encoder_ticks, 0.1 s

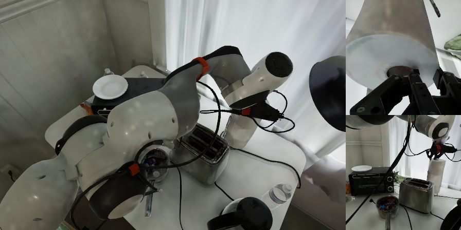R joints -26 43 1 -59 23 124 -50, 799 -297 318, 47 16 -87, -28 96 3, 25. Camera 178 -328 913, 53 31 -79, 51 -86 0
1753,2539,2061,1374,2307,3457,1482,25

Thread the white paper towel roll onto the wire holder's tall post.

1752,2554,2067,1362,2318,3498,1469,0
